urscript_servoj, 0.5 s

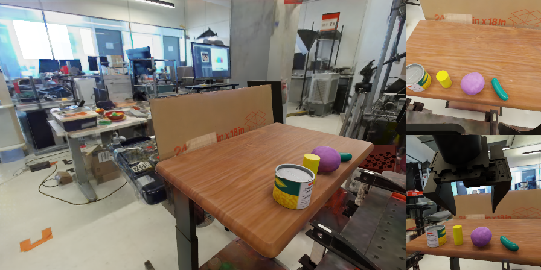R joints -20 68 48 -23 -22 -21, 313 -62 136, 76 12 -64, 17 -99 1, 74. Camera 260 439 240, 75 -57 -33, -61 -80 -1
servoj([-0.3544, 1.1858, 0.8330, -0.4069, -0.3893, -0.3613])
rq_move(0)

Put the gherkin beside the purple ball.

halt
